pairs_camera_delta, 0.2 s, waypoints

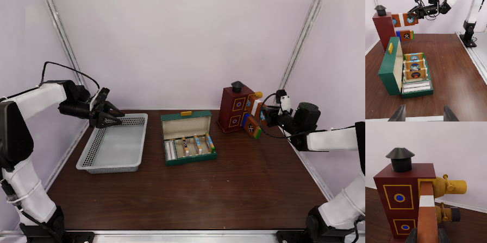R 371 -58 769, -31 -52 79, 95 -21 24, 21. L -235 -13 645, 96 21 19, 2 63 -78, 42. Camera 659, 0 -77 -63

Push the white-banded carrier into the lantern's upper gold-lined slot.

R: position x=-2 y=-4 z=+7 rotation rx=-0.3 ry=+0.0 rz=+0.8 grip=-21 | L: position x=+0 y=+0 z=+0 grip=+1
